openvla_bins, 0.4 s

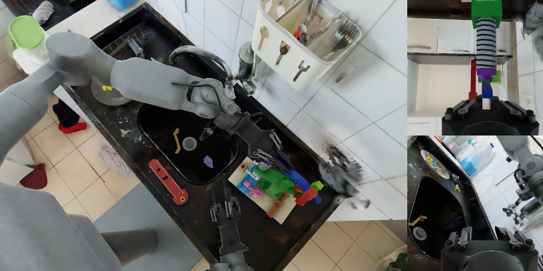R 50 149 742, -15 -85 50, 58 -48 -65, 46. L 226 90 636, 73 68 -1, 66 -71 25, 14. Camera 1080, 0 -34 -94

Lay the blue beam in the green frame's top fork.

128 128 128 128 128 128 135 128 130 134 128 128 128 0
